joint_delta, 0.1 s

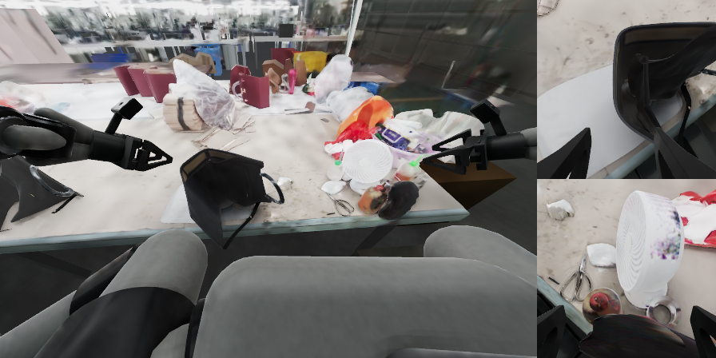R joints 28 63 74 -127 39 53 -80, 429 -393 261, 58 54 -61, 68 -74 0, 89. L joints 32 68 88 -137 70 81 -53, 393 337 272, 58 -44 -69, -48 -86 14, 45. Torso joints 568. Base. Camera 63 61 532, 70 1 -71, 1 -100 0

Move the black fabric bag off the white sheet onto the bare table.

R500500500500500500500499 L500500500500500500500499 B509498498
